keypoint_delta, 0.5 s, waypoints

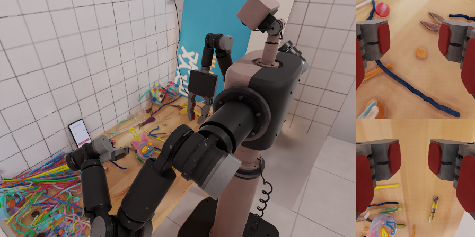R 97 685 979, -13 97 -20, 77 -3 -64, 40. L -287 728 801, 4 61 79, 100 1 -6, 66. Camera 788, 0 56 83, 100 0 0

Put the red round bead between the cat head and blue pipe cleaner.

R505486514506501512498505516 L500500500
